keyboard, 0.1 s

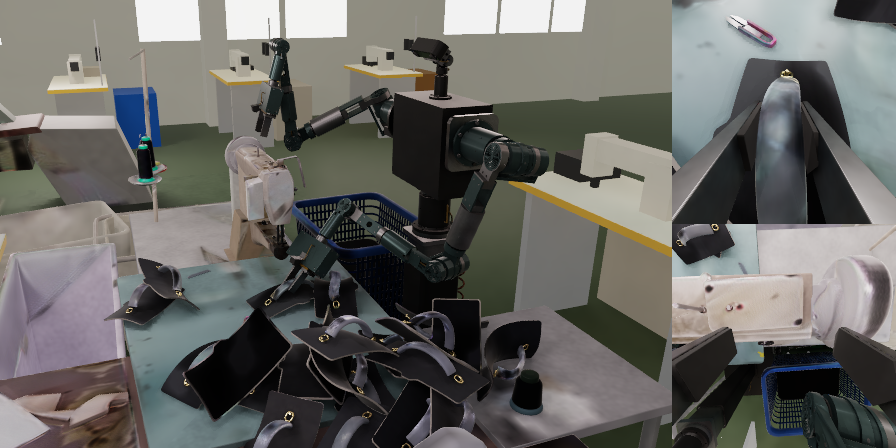R -252 434 2118, -27 96 -8, -30 -1 95, 80. L -134 796 1661, -57 74 -36, -60 -8 80, 27. Camera 853, 0 34 94, 100 0 0

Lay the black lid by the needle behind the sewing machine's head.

L> a2 r2 s6 k1 j1 x11
